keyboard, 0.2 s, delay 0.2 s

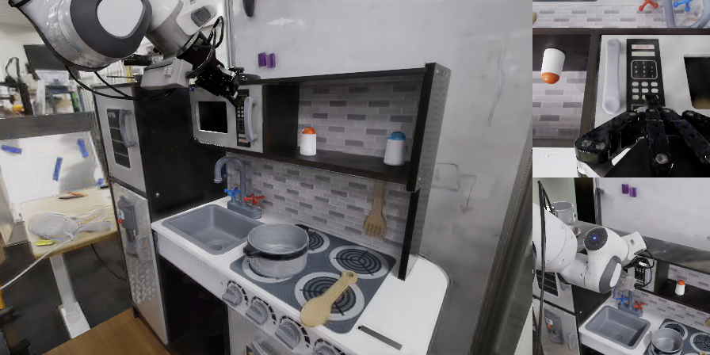R -69 2 626, 50 64 58, -75 -1 66, 0. Camera 327, 0 29 96, 100 1 0

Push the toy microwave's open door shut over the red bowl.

> a8 r5 s9
